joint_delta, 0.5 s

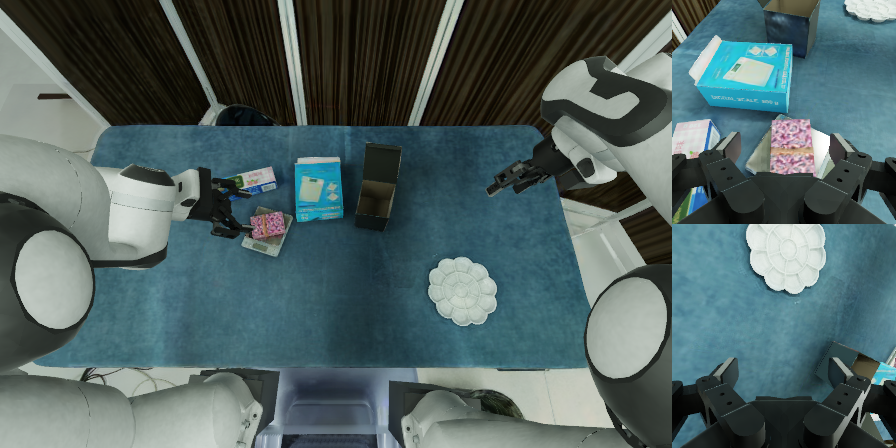R joints -1 7 -18 -121 21 113 84, 492 -348 217, -13 35 -93, -34 86 37, 85. L joints 17 9 0 -145 -67 127 104, 444 239 115, 20 -71 -67, -97 -25 -3, 82. Camera 115 0 870, 38 3 -92, 7 -100 0

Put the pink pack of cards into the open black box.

R501381496385403566558501 L556564538524506425567501
